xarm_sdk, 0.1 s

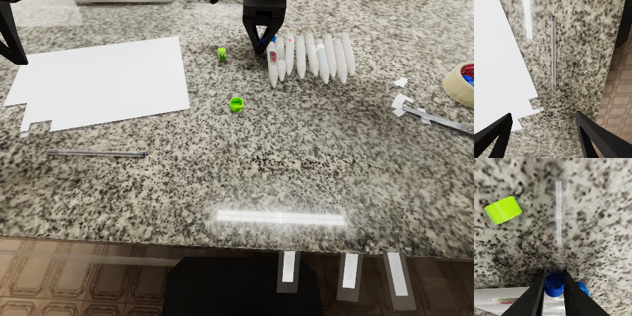R 620 -17 12, 1 0 -100, 100 -8 1, 20. L 388 265 119, 1 0 -100, -100 3 -1, 69. Base. Camera 220 27 258, 50 0 -87, 1 -100 1
right.set_servo_cartesian([619.8, -17.1, 12.2, 179.5, 0.2, 85.5])
right.set_gripper_position(167)
left.set_servo_cartesian([388.0, 265.1, 119.0, -179.3, 0.2, -92.0])
left.set_gripper_position(589)
base.move(0.0, 0.0, 0.0)

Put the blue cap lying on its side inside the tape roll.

right.set_servo_cartesian([615.1, -18.8, 12.3, 180.2, 0.7, 86.2])
right.set_gripper_position(0)
left.set_servo_cartesian([388.0, 265.1, 119.0, -179.2, 0.3, -92.0])
left.set_gripper_position(592)
